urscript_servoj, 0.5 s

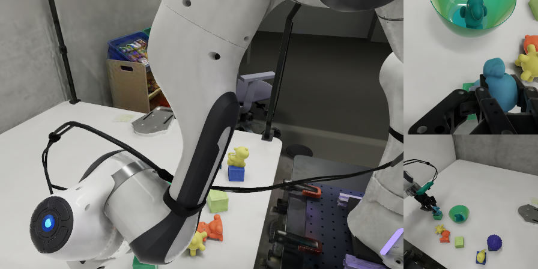R joints 31 43 -2 -110 -40 126 -46, 509 155 112, 4 -61 -79, -96 -25 15, 33. Camera 242 520 657, 29 -80 -52, -94 -34 0
servoj([0.5394, 0.7443, -0.0315, -1.9250, -0.7066, 2.1993, -0.7943])
rq_move(161)

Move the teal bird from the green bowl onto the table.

servoj([0.5398, 0.7454, -0.0278, -1.9230, -0.6983, 2.2026, -0.7868])
rq_move(42)
